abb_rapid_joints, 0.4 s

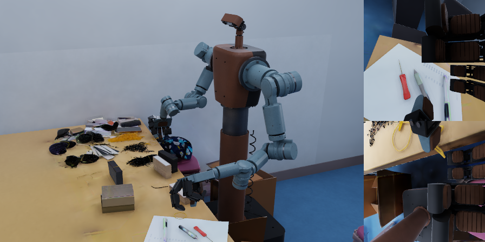R joints 124 -102 -104 -60 144 -108 -74, 351 -317 -6, 22 73 -64, 46 50 73, 32, tips -72 -76 105, -76 -115 113, -54 -129 112, -14 -81 60, 5 -92 53. L joints -82 -76 -123 85 -115 -26 -47, 501 597 106, 2 44 -90, 88 41 22, 47, tips -74 75 107, -79 132 114, -56 144 113, -12 83 61, 8 91 52. Camera 937 1743 893, -32 -88 -34, -94 34 0
T_ROB_R: MoveAbsJ [123.8,-101.5,-103.9,-59.5,144.4,-107.6,-73.7], vmax, fine, tool0;
T_ROB_R: g_MoveTo 31.5;
T_ROB_R: Set_thumb [-71.9,-75.8,105.3];
T_ROB_R: Set_index [-75.8,-115.2,112.9];
T_ROB_R: Set_middle [-54.3,-129.0,112.0];
T_ROB_R: Set_ring [-14.1,-80.9,60.2];
T_ROB_R: Set_little [5.5,-91.8,52.8];
T_ROB_L: MoveAbsJ [-82.2,-76.4,-122.6,84.6,-115.4,-26.2,-47.0], vmax, fine, tool0;
T_ROB_L: g_MoveTo 47.1;
T_ROB_L: Set_thumb [-73.9,75.4,107.0];
T_ROB_L: Set_index [-79.2,132.3,113.9];
T_ROB_L: Set_middle [-56.3,144.2,112.6];
T_ROB_L: Set_ring [-12.1,82.6,61.4];
T_ROB_L: Set_little [8.3,91.3,51.7];

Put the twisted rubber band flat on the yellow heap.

T_ROB_R: MoveAbsJ [123.9,-101.9,-104.1,-58.9,144.3,-107.5,-73.1], vmax, fine, tool0;
T_ROB_R: g_MoveTo 24.8;
T_ROB_R: Set_thumb [-71.6,-78.1,103.0];
T_ROB_R: Set_index [-72.9,-108.6,109.7];
T_ROB_R: Set_middle [-51.5,-122.1,109.3];
T_ROB_R: Set_ring [-14.1,-80.9,60.1];
T_ROB_R: Set_little [5.5,-92.1,53.6];
T_ROB_L: g_MoveTo 47.8;
T_ROB_L: Set_thumb [-73.2,76.0,106.3];
T_ROB_L: Set_index [-78.9,131.4,113.7];
T_ROB_L: Set_middle [-56.2,144.1,112.6];
T_ROB_L: Set_ring [-12.1,82.4,61.1];
T_ROB_L: Set_little [8.3,91.3,51.8];
